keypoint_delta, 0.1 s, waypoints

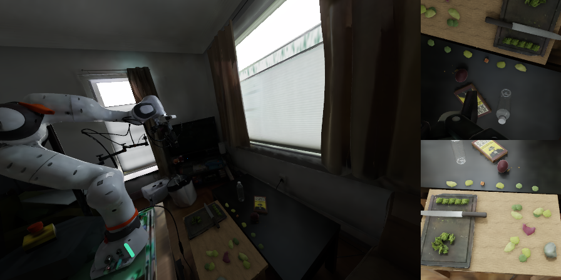R -270 180 757, 22 97 0, -59 14 79, 85. Camera 885, -4 22 97, 98 18 0

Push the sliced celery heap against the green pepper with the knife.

R524581488462510485471499493
